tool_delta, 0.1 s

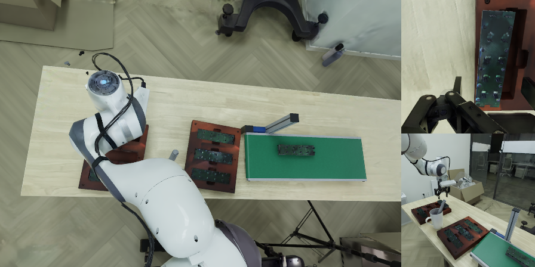R -144 895 229, -5 100 0, -11 0 -99, 76. Camera 1004, 18 96 20, 98 -18 0

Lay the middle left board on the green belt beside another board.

R497490508505503501501
